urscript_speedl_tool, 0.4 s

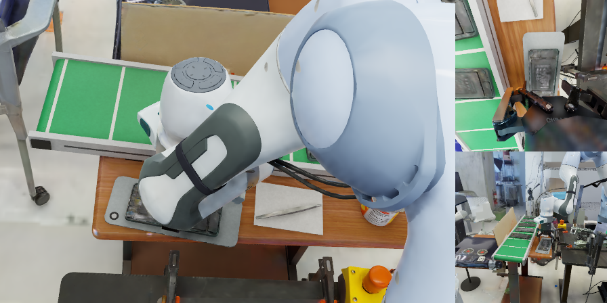R 42 866 468, 0 100 0, -14 0 -99, 88. Camera 893, 13 82 56, 99 -15 0

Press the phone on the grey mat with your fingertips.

speedl(in_tool([0.000, 0.001, -0.003, 0.00, 0.00, 0.00]), a=5)
rq_move(117)
